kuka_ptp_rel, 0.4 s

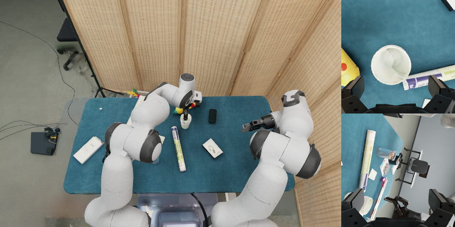R joints -18 30 -19 -101 51 64 63, 477 -342 270, -19 94 -28, -27 23 93, 85. L joints -12 33 -13 -93 7 124 18, 628 -27 174, -1 -2 -100, -100 0 1, 85. Camera -84 22 1249, 55 4 -83, 5 -100 -1

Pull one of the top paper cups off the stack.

R: PTP_REL {A1 -2.45, A2 4.35, A3 0.26, A4 1.79, A5 6.47, A6 -2.59, A7 5.78}
L: PTP_REL {A1 0.03, A2 -0.04, A3 -0.01, A4 -0.21, A5 -0.08, A6 0.18, A7 0.05}
